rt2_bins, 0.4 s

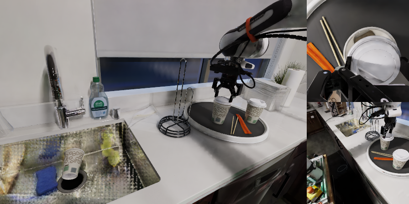R 659 -79 149, -3 4 -100, 96 29 -1, 74. Camera 112 534 421, 85 -34 -40, -34 -94 7

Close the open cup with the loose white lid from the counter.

0 127 131 129 126 128 129 69
